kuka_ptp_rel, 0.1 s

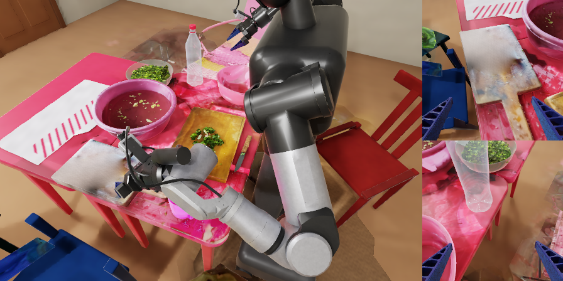R joints 49 -95 -17 -83 4 -44 -12, 337 -526 190, 69 37 -62, 48 -88 0, 103. L joints 24 37 28 -142 55 58 95, 349 332 204, 80 -18 -57, -24 -97 -3, 103. Camera -8 623 793, 24 -62 -75, -93 -37 1

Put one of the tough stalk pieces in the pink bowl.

R: PTP_REL {A1 -0.47, A2 0.08, A3 0.34, A4 -0.54, A5 0.23, A6 0.61, A7 0.13}
